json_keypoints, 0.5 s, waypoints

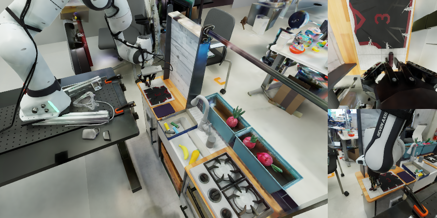R 531 195 19, -1 -1 -100, -100 -2 1, 24. Camera 272 -754 811, 25 63 -74, 93 -38 0
{"arm": {"points": [531.9, 195.6, 138.7, 553.3, 195.3, 18.6, 509.3, 194.5, 18.9]}}

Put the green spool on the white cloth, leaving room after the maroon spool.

{"arm": {"points": [531.1, 193.7, 142.9, 552.2, 194.0, 22.7, 507.9, 193.5, 23.1]}}
